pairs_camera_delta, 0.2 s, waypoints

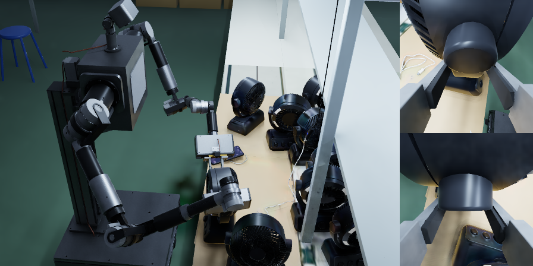R 90 282 1554, 2 47 88, 99 -13 5, 37. L 68 166 1733, 8 94 -34, -99 3 -14, 36. Camera 1284, 0 -83 -56

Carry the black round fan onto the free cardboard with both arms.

R: position x=+0 y=+3 z=+1 rotation rx=-0.2 ry=-0.4 rz=-0.3 grip=-37 | L: position x=-1 y=+2 z=+1 rotation rx=+0.3 ry=+0.1 rz=+0.3 grip=-36
